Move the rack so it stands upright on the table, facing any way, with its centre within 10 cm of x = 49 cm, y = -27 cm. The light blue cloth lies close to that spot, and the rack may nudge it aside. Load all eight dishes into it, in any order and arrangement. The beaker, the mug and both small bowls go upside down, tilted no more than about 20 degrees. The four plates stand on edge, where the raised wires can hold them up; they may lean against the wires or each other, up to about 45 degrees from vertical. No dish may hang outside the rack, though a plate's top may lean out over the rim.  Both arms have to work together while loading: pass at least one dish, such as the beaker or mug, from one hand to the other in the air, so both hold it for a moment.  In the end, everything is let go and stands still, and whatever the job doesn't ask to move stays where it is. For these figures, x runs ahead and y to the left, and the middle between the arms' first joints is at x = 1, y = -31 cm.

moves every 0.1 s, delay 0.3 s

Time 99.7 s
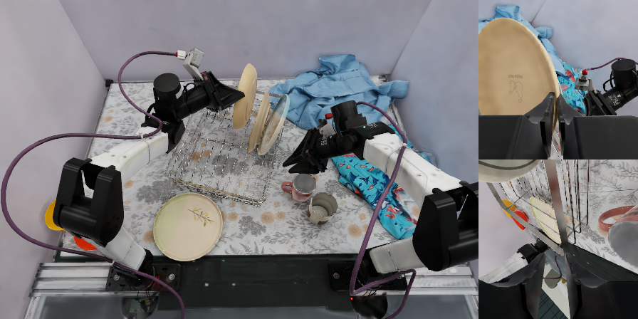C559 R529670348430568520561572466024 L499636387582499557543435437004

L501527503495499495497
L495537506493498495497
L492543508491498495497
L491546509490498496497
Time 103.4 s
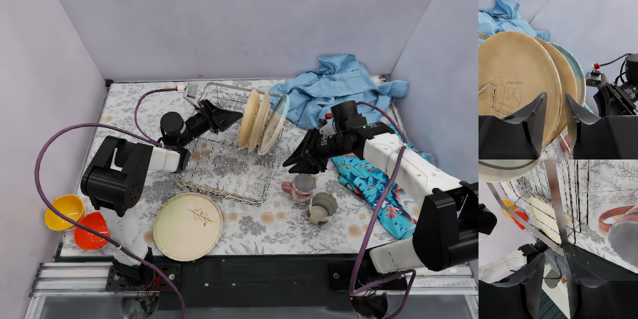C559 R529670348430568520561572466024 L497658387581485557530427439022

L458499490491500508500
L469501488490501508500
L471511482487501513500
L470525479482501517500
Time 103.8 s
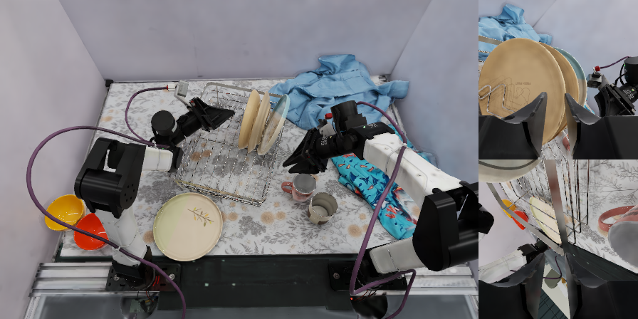C559 R529670348430568520561572466024 L487654388579485560533428439022

L467533476480500520500
L462535474480500521500
L463540470479501521500
L463545466478502520500
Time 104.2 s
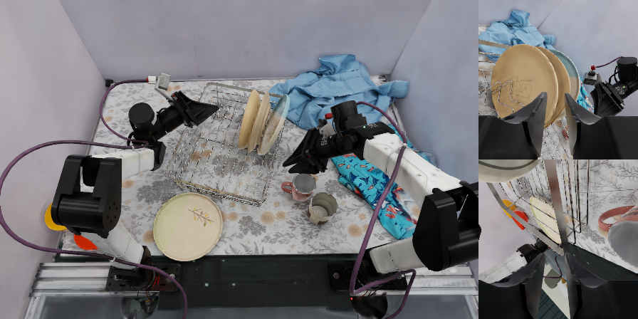C559 R529670348430568520561572466024 L476647385578493562540430441022

L473542470480503516500
L474537468482504515500
L474532465483505514500
L469529461484505515500
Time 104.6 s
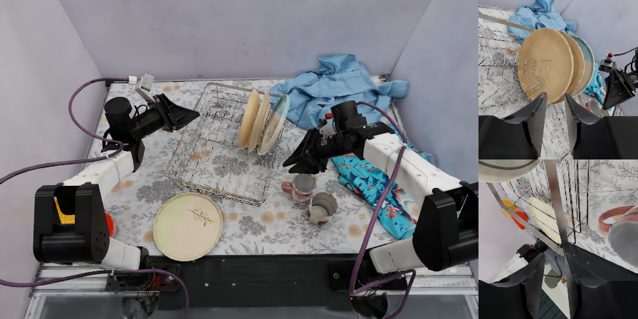C559 R529670348430568520561572466024 L465650380575509565553433449022

L474523464486505512500
L478524460485507511500
L479526457484509511500
L473527453483509511500
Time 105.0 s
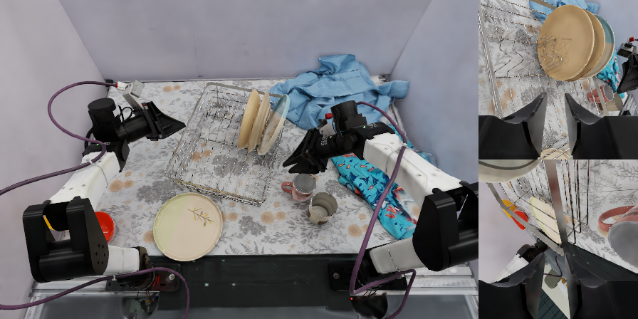C559 R529670348430568520561572466024 L454655375571524566563437455022

L480522456485508508500
L484524452484510507500
L487526448483512506500
L482525445482513507500
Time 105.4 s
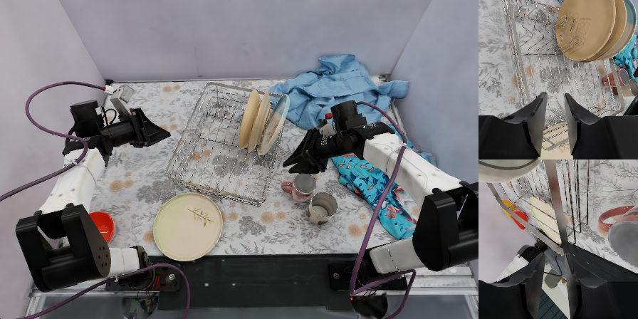C559 R529670348430568520561572466024 L443658369567537564571443459022

L487522453483512504500
L493528450480513503500
L497534446478515503500
L494535444477515503500
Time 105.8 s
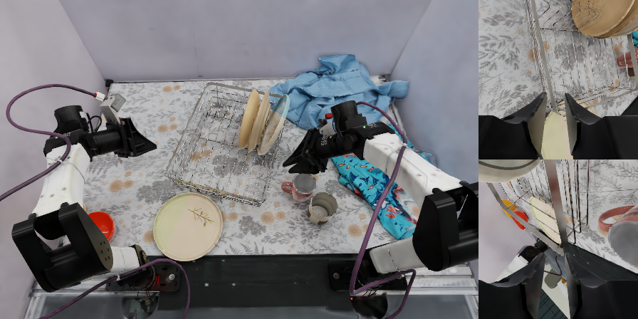C559 R529670348430568520561572466024 L434662361564549559576449460022

L496539444476515503500
L503540446475516501500
L509538448475516500500
L512529454478512497500
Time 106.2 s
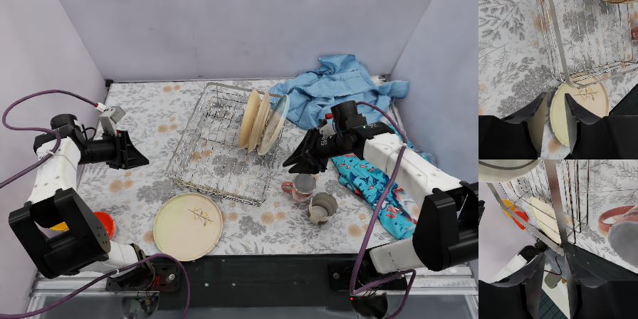C559 R529670348430568520561572466024 L429670353564560547577450459022

L515526456479511496500
L518523458480509495500
L519522460480509494500
L520521461480508493500
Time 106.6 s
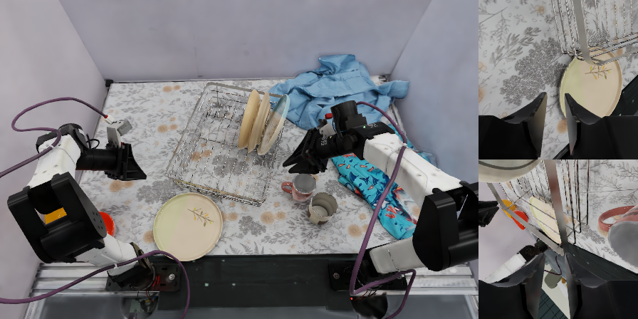C559 R529670348430568520561572466024 L426681347563570534576452457022

L520517464481507493500
L519513465482507493500
L519511467483506493500
L518510467484506493500
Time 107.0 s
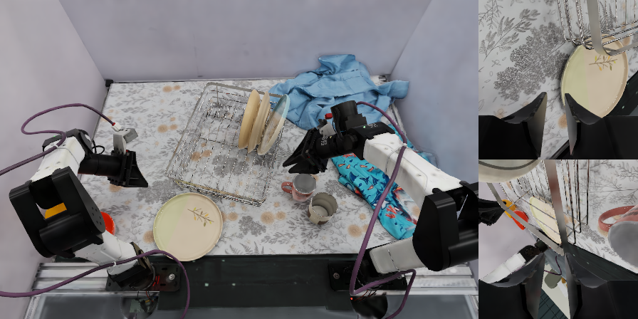C559 R529670348430568520561572466024 L426686343563573526576450458022

L518510467483506493500
L518509467484506492500
L518506469484505492500
L518504469485505492500
